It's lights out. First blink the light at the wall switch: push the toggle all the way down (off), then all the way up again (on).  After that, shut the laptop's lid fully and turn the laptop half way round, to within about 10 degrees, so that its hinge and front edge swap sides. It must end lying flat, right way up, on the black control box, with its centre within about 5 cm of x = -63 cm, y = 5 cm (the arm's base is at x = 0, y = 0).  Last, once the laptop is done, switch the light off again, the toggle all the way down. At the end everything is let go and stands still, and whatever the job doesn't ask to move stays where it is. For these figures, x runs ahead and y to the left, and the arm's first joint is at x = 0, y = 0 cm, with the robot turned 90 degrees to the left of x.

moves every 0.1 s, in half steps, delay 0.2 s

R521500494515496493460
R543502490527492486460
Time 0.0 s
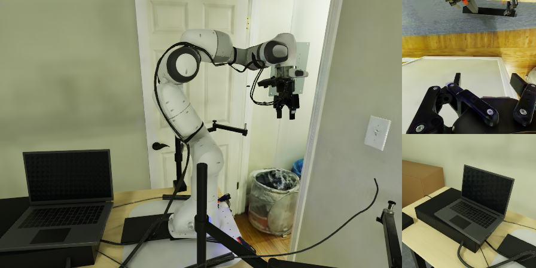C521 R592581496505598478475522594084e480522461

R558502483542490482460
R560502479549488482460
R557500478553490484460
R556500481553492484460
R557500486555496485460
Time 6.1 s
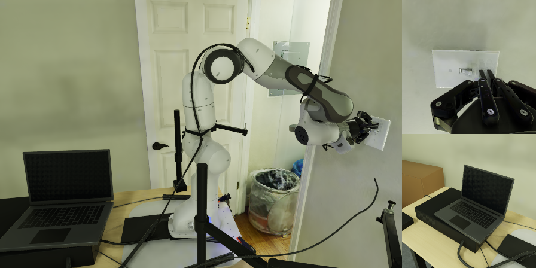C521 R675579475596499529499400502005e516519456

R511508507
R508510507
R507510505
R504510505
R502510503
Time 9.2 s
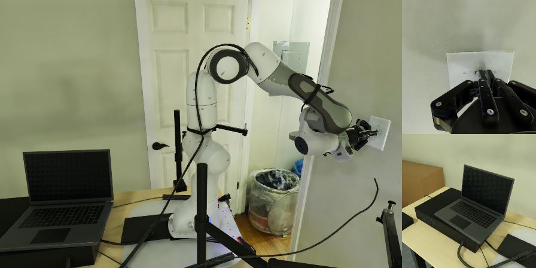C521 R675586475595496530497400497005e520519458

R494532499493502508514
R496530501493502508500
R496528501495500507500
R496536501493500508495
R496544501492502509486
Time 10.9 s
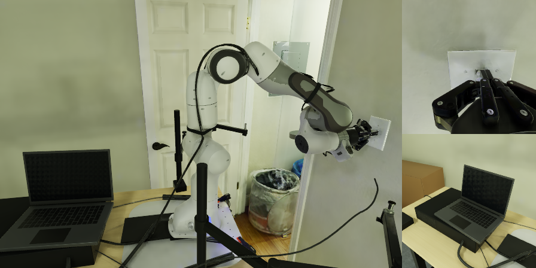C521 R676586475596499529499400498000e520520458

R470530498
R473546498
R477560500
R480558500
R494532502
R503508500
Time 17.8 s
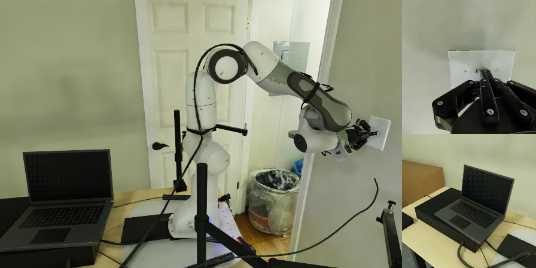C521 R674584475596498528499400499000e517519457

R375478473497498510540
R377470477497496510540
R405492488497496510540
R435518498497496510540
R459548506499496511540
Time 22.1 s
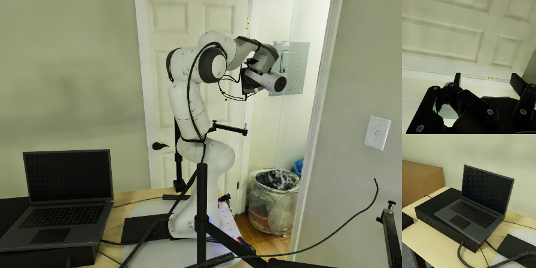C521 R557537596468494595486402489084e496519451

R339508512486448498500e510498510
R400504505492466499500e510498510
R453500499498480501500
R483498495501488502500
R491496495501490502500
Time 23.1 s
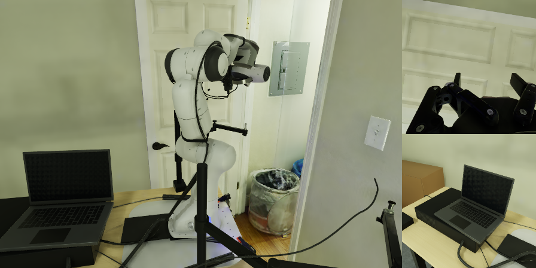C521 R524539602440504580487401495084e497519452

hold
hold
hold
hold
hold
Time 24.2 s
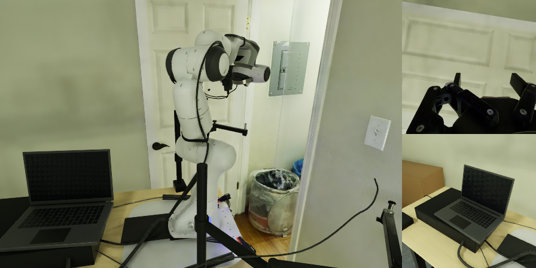C521 R521539602436504577487401495084e498518452

R248530496470440488500e520498522
R214536475465432482500e521496530
R292526478475450487500e514498525
R279528455474446483500e512498529
R263536424470440475500e509498534
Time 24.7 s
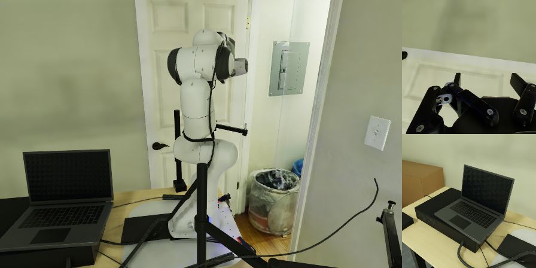C521 R479544600415520549479402505084e500518454

R219544385467430465500e507498538
R284530410476448473500e502500532
R282530384478446469500e497500532
R288536356480444462500e492500535
R272544316481436454500e487502538
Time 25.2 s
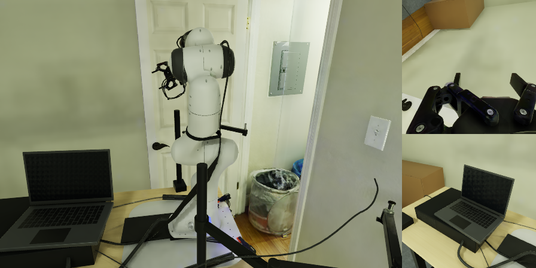C521 R432551583409540509460409509084e502518458

R328528358487452464500e486502531
R338526342492454463500e481502530
R355526331495454461500e477502528
R357530305498450456500e473504527
R360528289503450455500e466504524
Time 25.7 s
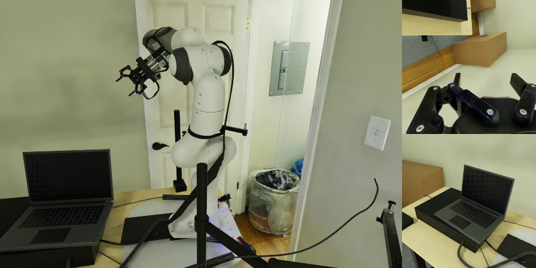C521 R396558553425561475438422498084e500518463

R379522297508456458500e465504520
R406516322510462464500e465504514
R434510354511470471500e470504511
R455506391508476478500e475504510
R474502431505484486500e481504508
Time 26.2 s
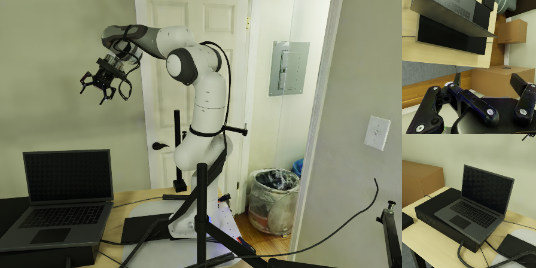C521 R372564515453579460423441474084e496518465

R488498466501492492500e486502508
R497498487498496494500
R502496496
R502494496
R502494493
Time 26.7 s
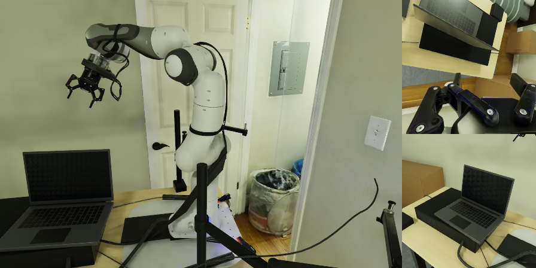C521 R368565504462583459422448465084e493519466

R502494493
R502494493
R501496494
hold
hold
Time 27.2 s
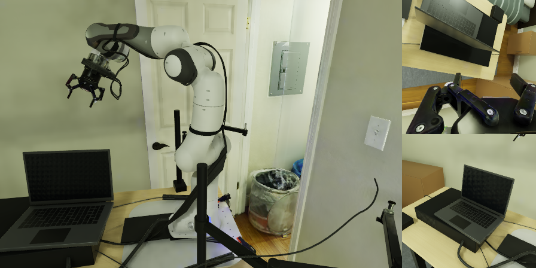C521 R368564503464583458422448465084e493519466

hold
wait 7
R508528494508508494500
R515556486513514485500
R518572478518518481500
R525586470520520480500
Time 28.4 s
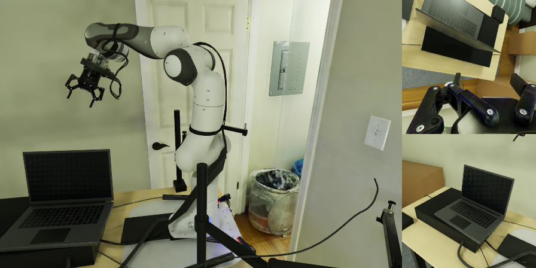C521 R368566503465584459420451466084e492519466

R531592468522522480500
R535588470522522480500
R538590470522522480500
R539592472524522479500
R539586475522520480500
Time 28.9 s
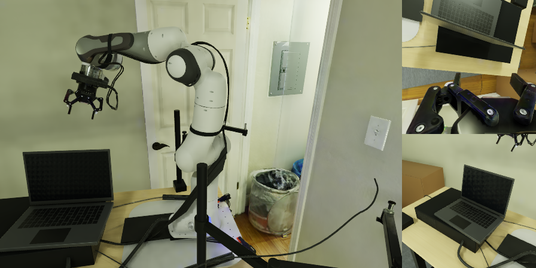C521 R370580498476593473410468470084e494519462

R537590476522522480500
R536592477522522480500
R535588480521520481500
R533592477521520481500
R530594477521520481500
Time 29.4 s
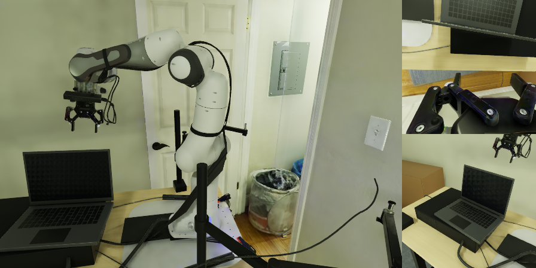C521 R375596494488599488403486479084e494518459

R526592477519518482500
R523578454513512487500
R521564436508506494500
R520550421
R521532423
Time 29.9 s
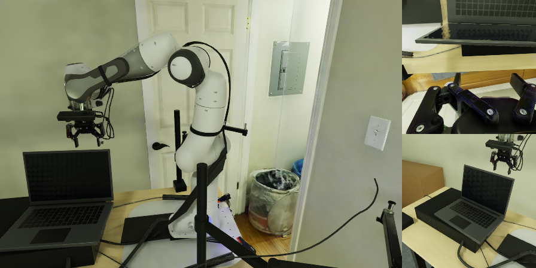C521 R378611488500600499401500489084e492519458

R523518432
R525506432
R526498429
R528502412
R529504398
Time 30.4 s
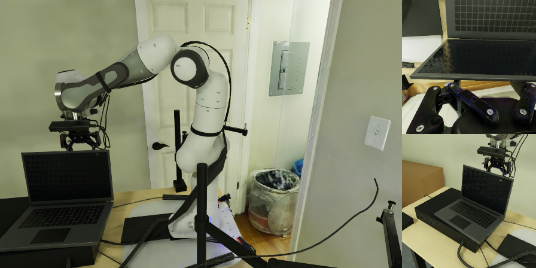C521 R379615475501600501401501489084e493519456

R529508401
R529516398
R531522397494502502500
R530524408494502502500
R528534407494502502500
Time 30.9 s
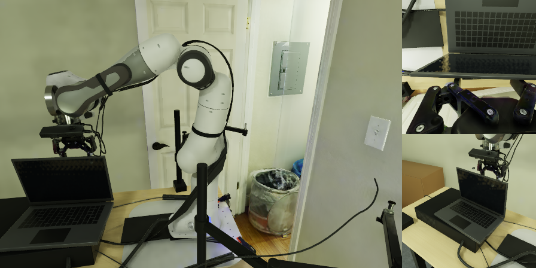C521 R380614460501600503401501489084e496519452

R528540407495502504500
R527542415494502502500
R527550415
R526558416
R522558424
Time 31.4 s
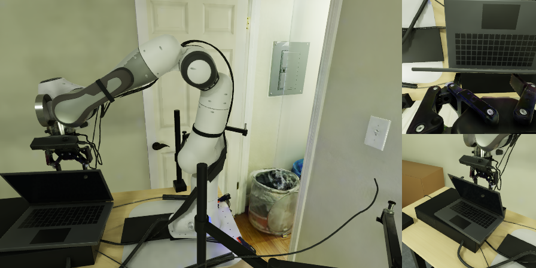C521 R382619445501600503401501489084e497519449

R522570424493500501500
R520576428494500499500
R519574437
R518582442
R515590448
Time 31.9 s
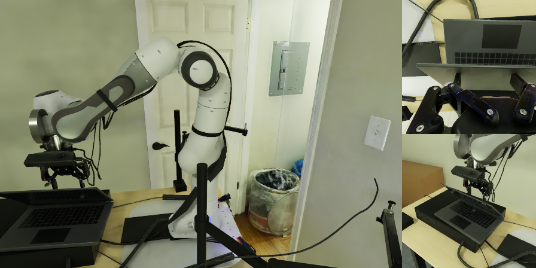C521 R384627431500600502401500489084e495519449

R514586456
R515594460
R516600465
R515594470
R516596475
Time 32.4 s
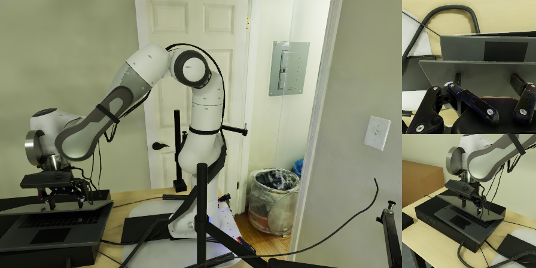C521 R385640422500600502401500490084e487520453

R514590479
R516578485
R514572489
R513562495
R514556499
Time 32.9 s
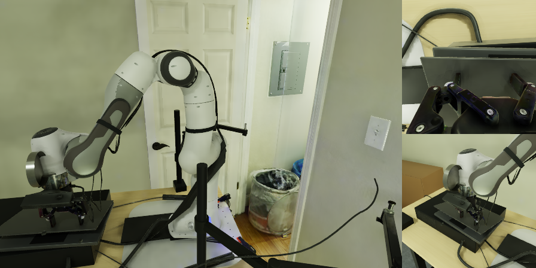C521 R385653417500600501401500490084e476523459

R516542500
R514536502
R515532503
R514532505
R514530505
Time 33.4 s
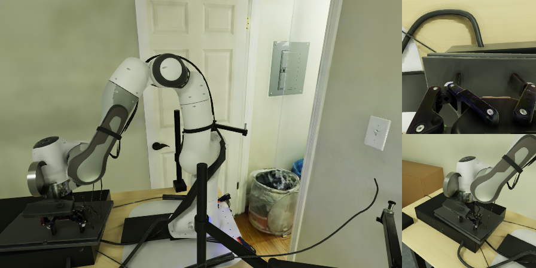C521 R385660416500600501401500490084e470525462

R514532505
R514532505
R517530505
R517530505
R518530504
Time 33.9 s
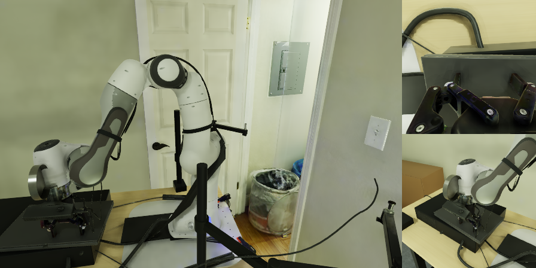C521 R385662416500600501401500490084e468526462

R518528504
R518528504
R519528505
R518530504
R518528504
R518528504
R507518505
R495506504
R490476497499500498500
R487446490
R475448469500500500500
R468458449
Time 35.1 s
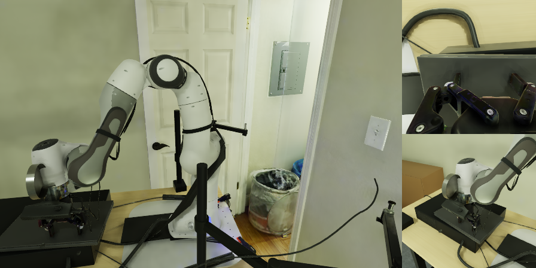C521 R382660416498600501400499491084e468527462

R475478451
R471496444500500497500
R460508442
R463516453500500497500e435538515
R456524448e424550516
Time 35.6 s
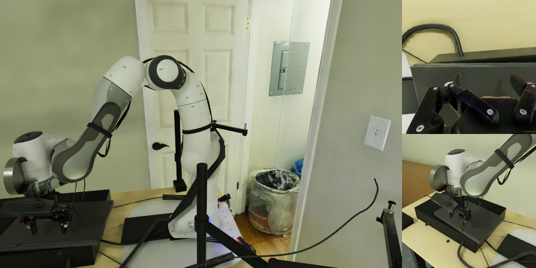C521 R375652407496600500400496491084e465528461

R451530444499500498500
R461528450
R476546463
R492558481e445546515
R501566494e451544518
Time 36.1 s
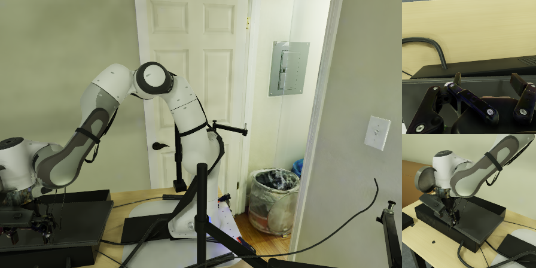C521 R365654398494600500401494492084e455535463

R506564498
R511548494501496494500
R510532500
R509520505e489514521
R511514511e493510523
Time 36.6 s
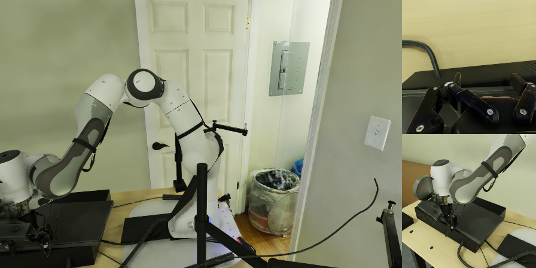C521 R363663397495600501400495492084e447541465

R514514515
R517516515
R518516514
R523516510
R524512504
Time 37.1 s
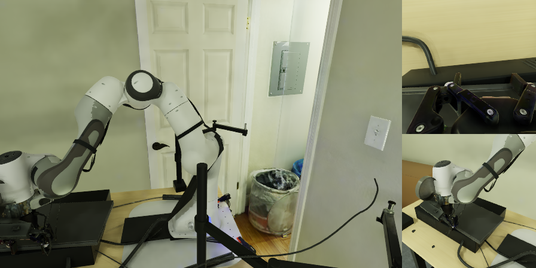C521 R361664400494600500400494493084e445543468

R524510499500494497500e501500512
R524510499500494497500e502500509
R526510500
R527512499
R524510499
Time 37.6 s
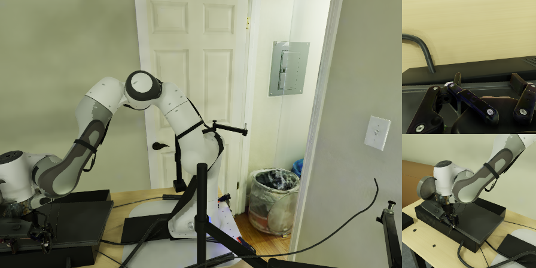C521 R361665401494600500400494493084e445544470

R517506499
R510502500
R502498503
R498496504
R498496504
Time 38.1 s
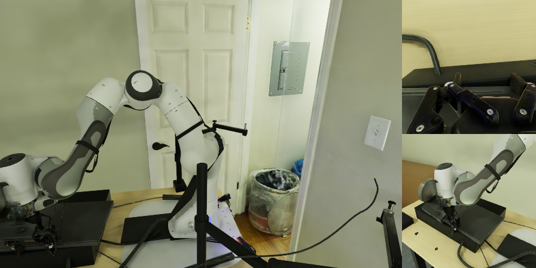C521 R364667401496600500400496491084e445544470

R497496502
R498496501
hold
hold
hold
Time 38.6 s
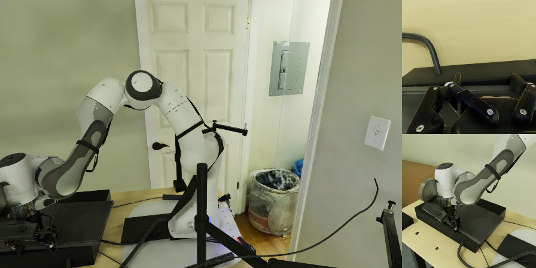C521 R364667401496600500401496491084e445544470

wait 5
R501500504
R500500510
R498502517
R497504522
R497504525
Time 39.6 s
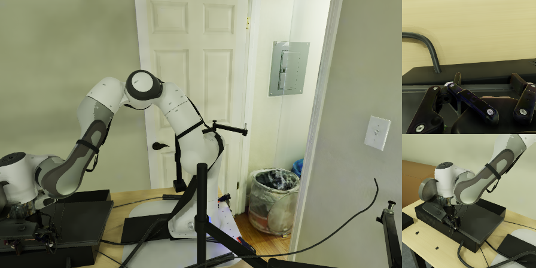C521 R364666401495600500401495490084e445544470

R495502529
R494502535
R491504540
R490504546
R489504551
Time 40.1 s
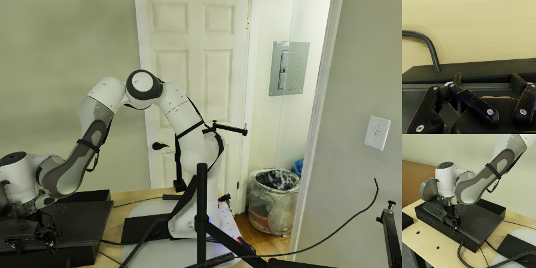C521 R364666402495600500401495490084e446544471

R487506558
R485508562
R483510569
R482510575
R480510582
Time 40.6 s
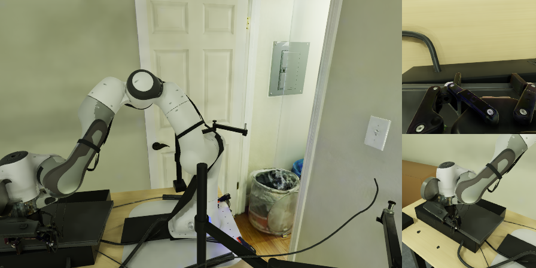C521 R364666402495600499401495490084e446544472

R478510586
R478514591
R478514591506502498500
R479512590506502498500
R482512590506502498500
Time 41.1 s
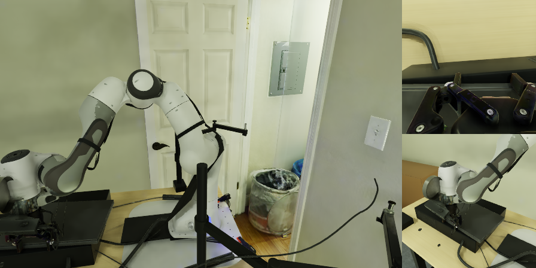C521 R363666404495600497401495490084e446544473

R483512592507502499500
R484510594507502499500
R487510597509502498500
R486510600509502498500
R487510607509502498500e516490523
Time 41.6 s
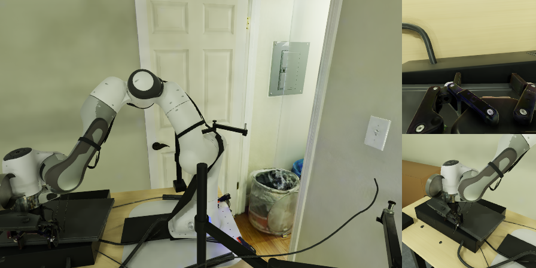C521 R361666407495600496401494492084e447544474

R488510614509504498500
R487510619509504498500
R488510621510504497500e521486524
R487508629510504497500
R490508630510504497500
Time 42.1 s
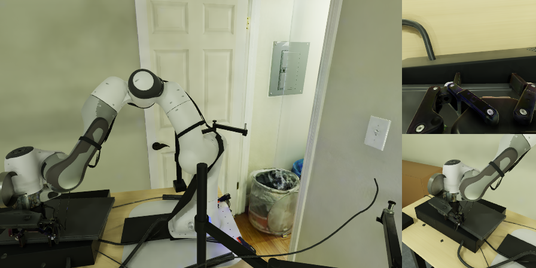C521 R361666409495600495400494492084e447543476

R492510623512504499500
R496508615512504499500
R497510609512504499500
R498510611512504499500
R499510612510504497500
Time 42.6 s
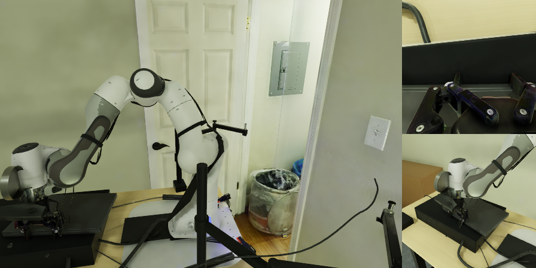C521 R359666418495600495400494494084e448543479

R499506615510504497500
R500508617510504497500
R500502617510504497500
R500506627510506497500e526482517
R500506632510506497500e528482519
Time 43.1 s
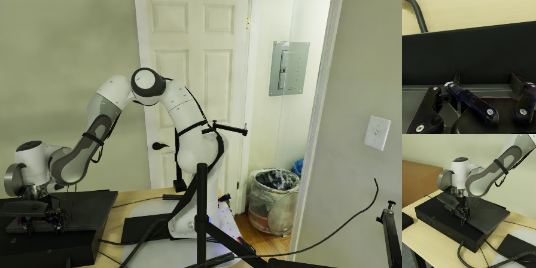C521 R359666422494600495400494495084e450542480

R500506630510506497500
R503506620510506497500
R504508612510504497500
R505512610510504497500
R504510616510506497500e521486511
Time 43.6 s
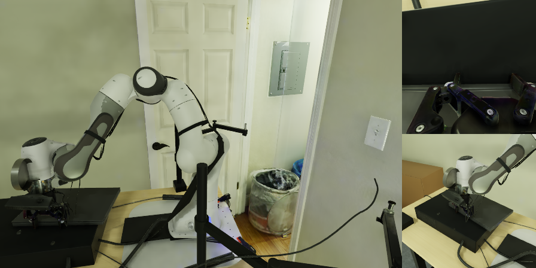C521 R358666430494600495400494497084e451542483

R505508623510506497500e524486514
R504508629510506497500
R506504625510506497500
R506504630510506497500e527484515
R506508638510506497500e526486517
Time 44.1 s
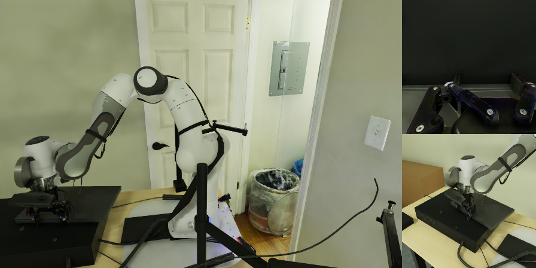C521 R358666434494600495400494498084e452541484

R507510632510506497500
R507510616510506497500
R509512602510504497500
R510508597510504497500
R511506595509504495500
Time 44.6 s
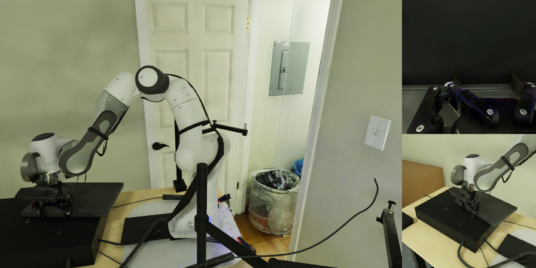C521 R357666443494600496400494500084e454540486

R511506601509504495500
R511504601509504495500
R511504595509504495500
R511508588509502495500
R510510581509502495500
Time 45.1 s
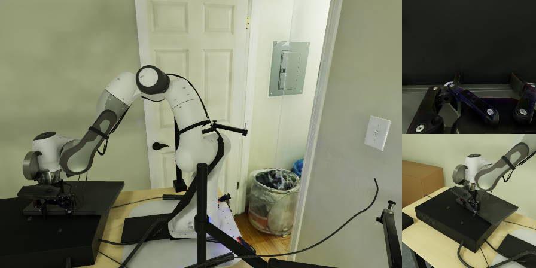C521 R357667445494600496400494501084e455540486

R510512578509502495500
R500500500500500500500
hold
hold
hold
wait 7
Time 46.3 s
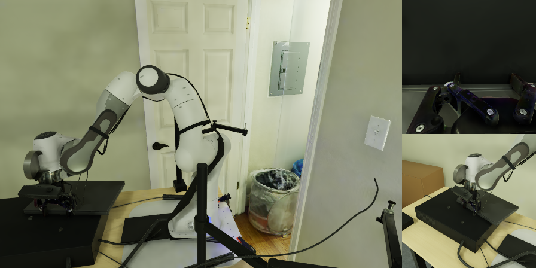C521 R357666446494600496400494500084e455540486

R499460488
R499422476500496500500
R499384493502486499500
R504362515503474498500
R507360551505468496500
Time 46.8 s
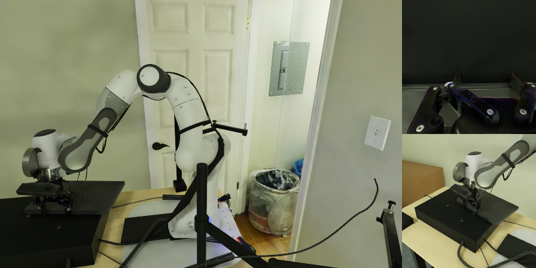C521 R356662445493600495400493500084e457538485

R509366577505464496500
R511374588503464495500e566460487
R509378589503462495500e557466486
R509378587503462495500
R509374582503462495500
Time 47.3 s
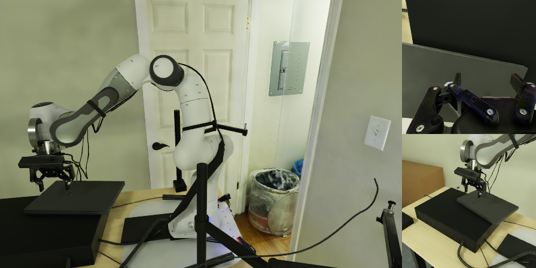C521 R356638454494600497402494479084e469529481

R509372582503462495500
R507372583502462493500
R508370585502462493500
R507370586501462494500e517494499
R508370588501462494500e511496504
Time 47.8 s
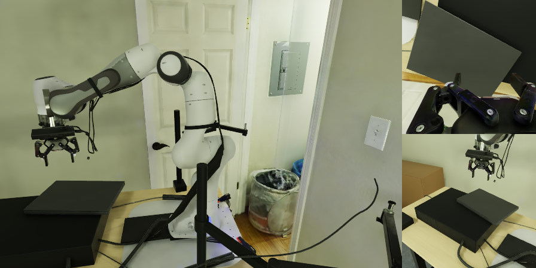C521 R357617470497600499410497456084e476525478

R508368588501464494500
R508404565499476496500
R505440542498486497500
R506472523498494497500
R507488515
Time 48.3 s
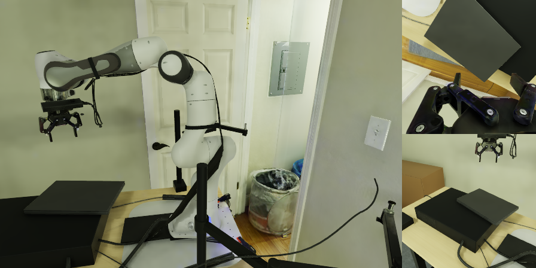C521 R358597484499600501422499437084e478524477

R507492512
R505492513
R503492513
R500494510
R498496507
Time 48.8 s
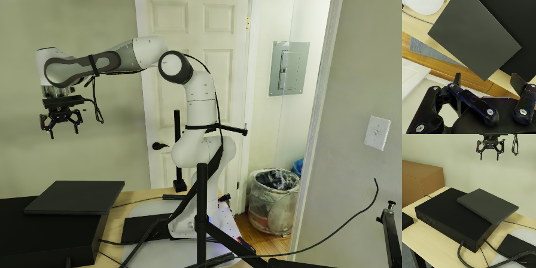C521 R359595485500600501424500436084e479524477

hold
hold
hold
hold
hold
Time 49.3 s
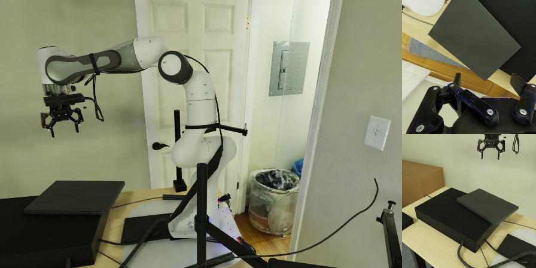C521 R359595486500600498423499436084e478525479

hold
hold
hold
hold
hold
